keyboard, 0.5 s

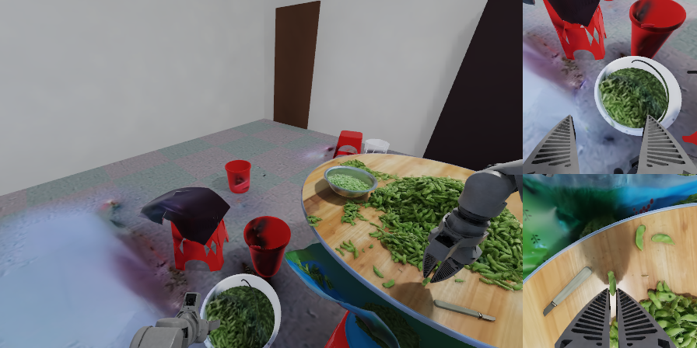R 500 582 390, 2 100 3, -46 -2 89, 10. L -226 847 390, -4 87 50, 100 4 0, 118. Base. Camera 624, 0 50 87, 100 1 0

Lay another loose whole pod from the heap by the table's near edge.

R> a22 f2 s6 k1 j1 x1
